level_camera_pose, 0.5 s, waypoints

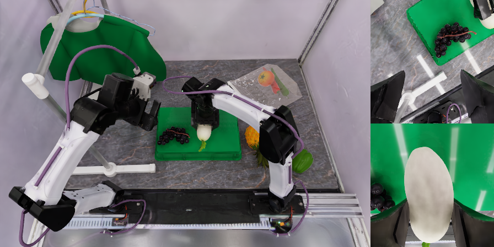R 51 828 461, 1 98 22, 100 0 -5, 55. L -154 659 413, 37 73 57, 85 -2 -52, 84. Camera 942, -3 87 50, 100 3 0
R513707365501598522600500495055 L461665353537573557585498448084

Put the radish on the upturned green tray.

R513714368502597526600500491077
